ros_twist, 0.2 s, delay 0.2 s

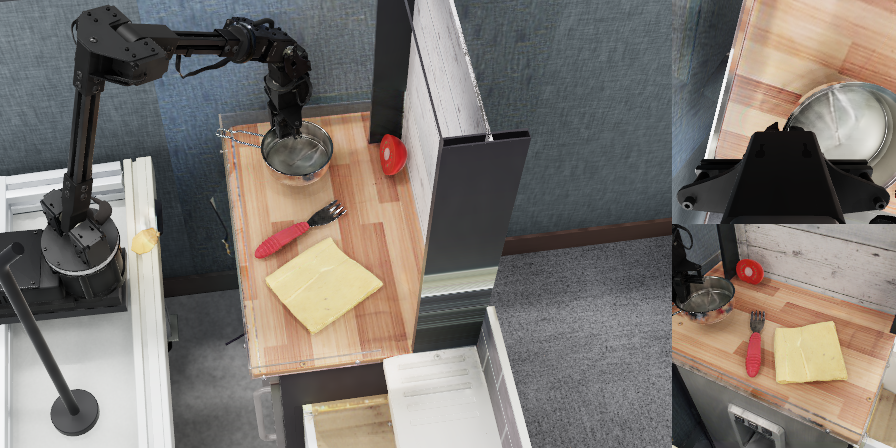R 267 190 60, -2 -1 -100, 35 -94 0, 7. Camera 228 -722 1176, 7 55 -83, 99 -12 0

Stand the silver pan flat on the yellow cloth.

twist: {linear: {x: 0.002, y: -0.001, z: -0.002}, angular: {x: 0.00, y: 0.00, z: 0.00}}
gripper: {position: 0.000}
